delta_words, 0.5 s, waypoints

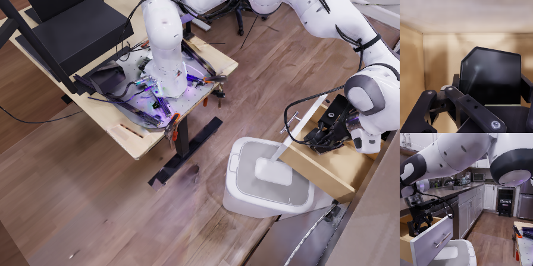R 444 745 342, -21 97 15, 66 3 75, 79. Camera 626, 0 89 45, 100 0 0

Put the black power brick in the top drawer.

R right 4 down 44 near 1 tipaway 1 tipright 1 close 39
